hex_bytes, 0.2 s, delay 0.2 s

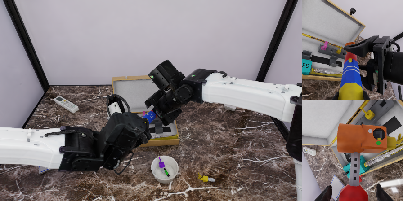R 9 495 518, -37 81 46, 65 58 -49, 57. L -32 446 418, 33 38 86, 77 -63 -2, 30. Camera 663, -1 65 76, 100 1 0

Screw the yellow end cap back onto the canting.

80080080080080080065580080080080A8097F8CE6
